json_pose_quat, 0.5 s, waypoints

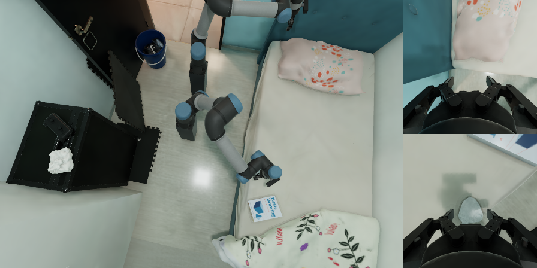R 633 -552 511, 0 0 -100, -73 -69 0, 85. L 610 511 782, 17 4 -98, 9 -100 -3, 85. Camera 221 -673 1881, -5 23 -97, 98 21 0
{"right": {"position": [0.633, -0.552, 0.511], "rotation": [0.000, 0.918, -0.396, 0.000], "gripper": 0.085}, "left": {"position": [0.610, 0.511, 0.782], "rotation": [0.018, -0.995, -0.044, -0.086], "gripper": 0.085}}

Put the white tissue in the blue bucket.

{"right": {"position": [0.636, -0.556, 0.473], "rotation": [0.000, 0.920, -0.392, 0.000]}}
